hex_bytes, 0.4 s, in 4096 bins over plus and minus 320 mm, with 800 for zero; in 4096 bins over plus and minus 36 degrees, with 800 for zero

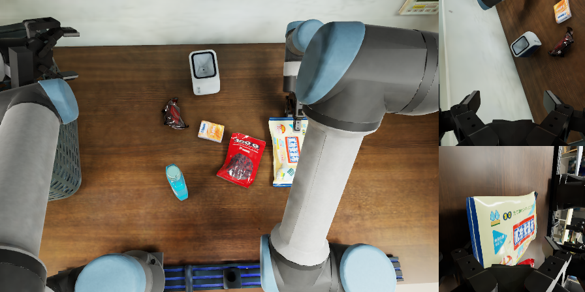R 243 847 400, -1 54 -84, 0 -84 -54, 84. L -301 557 435, 56 60 58, -25 78 -57, 85. Camera 894, 2 93 37, 100 -2 0

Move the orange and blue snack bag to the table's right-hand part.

7FE8017FA7FD80B7FCD76800800800800800800000
